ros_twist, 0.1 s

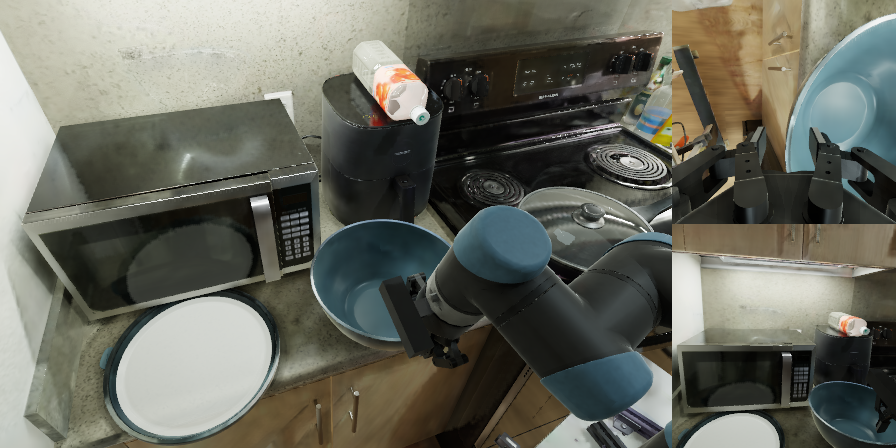R 328 120 155, 28 -8 -96, 93 -23 29, 40. Camera 124 418 683, 61 -42 -67, -57 -82 0

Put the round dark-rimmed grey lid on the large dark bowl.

twist: {linear: {x: 0.134, y: 0.216, z: -0.009}, angular: {x: -0.03, y: 0.23, z: 0.93}}
gripper: {position: 0.040}
